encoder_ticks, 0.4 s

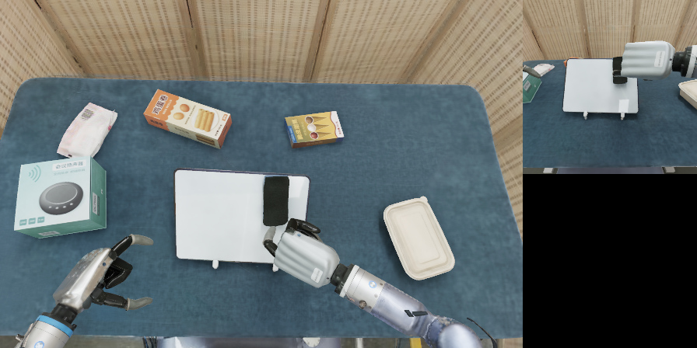R joints 6 -103 67 -103 -62 -29 -134, 376 -79 170, 42 6 -90, 7 99 10, 72, tips -29 84 128, -41 145 140, -45 75 99, -54 73 77, -71 74 70. L joints 15 -71 -40 -128 75 26 6, 283 199 193, 11 -89 -44, 99 14 -5, 93, tips 0 76 136, 9 157 148, 23 79 88, 35 78 70, 53 83 64. Camera 235 -2 847, 37 0 -93, 5 -100 2
2113,879,2816,872,1339,1720,526,72,-29,84,128,-41,145,140,-45,75,99,-54,73,77,-71,74,70,2222,1239,1589,595,2897,2347,2112,93,0,76,136,9,157,148,23,79,88,35,78,70,53,83,64

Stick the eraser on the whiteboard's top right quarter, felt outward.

2029,884,2834,835,1372,1691,511,78,-29,85,128,-41,145,140,-45,75,99,-54,73,77,-71,74,70,2222,1239,1589,595,2897,2347,2112,98,0,77,136,9,157,148,23,79,88,35,78,70,53,83,64
